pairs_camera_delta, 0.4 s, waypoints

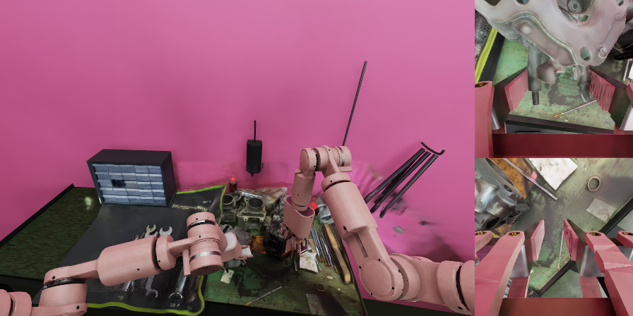R 164 288 691, 0 86 51, 48 44 -75, 26. L -8 328 705, 20 61 77, 95 -32 1, 63. Base. Camera 712, 0 -86 -50

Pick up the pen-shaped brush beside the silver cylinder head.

R: position x=-23 y=+31 z=-11 rotation rx=-0.4 ry=+0.8 rz=+0.4 | L: position x=-26 y=+1 z=+3 rotation rx=-0.8 ry=+22.0 rz=+12.3 grip=-41 | base forward=+0 left=+0 turn_left=+0.0
